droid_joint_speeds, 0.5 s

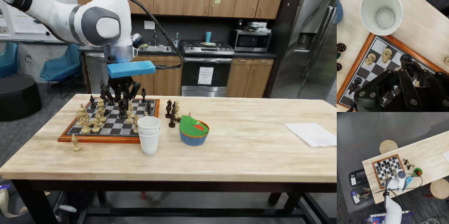R joints -13 -6 -9 -126 -1 121 -65, 473 -188 150, -3 -1 -100, -69 72 2, 21. Camera -68 -456 467, 85 16 -49, 21 -98 3

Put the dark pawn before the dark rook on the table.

[-0.01, 0.02, -0.05, -0.29, 0.00, 0.31, -0.11, 1.00]
